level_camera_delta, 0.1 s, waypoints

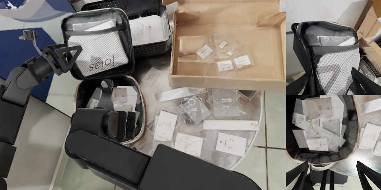R -160 612 113, 1 99 15, 100 1 -8, 89. L -287 594 347, 72 24 65, 65 -57 -50, 66. Camera 750, -12 95 30, 99 13 0

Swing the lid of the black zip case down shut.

R545491488498501499501 L494482487510504507501
